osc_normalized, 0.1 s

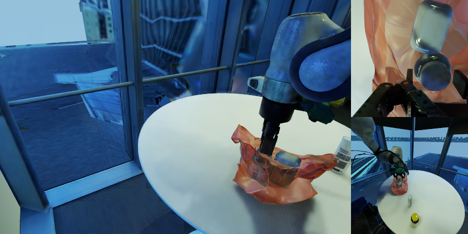R 555 98 94, -1 0 -100, -58 81 0, 60. Camera 299 555 448, 74 -47 -48, -52 -85 4

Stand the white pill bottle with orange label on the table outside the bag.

[0.000, 0.000, 0.000, -0.005, 0.003, 0.002, 0.58]
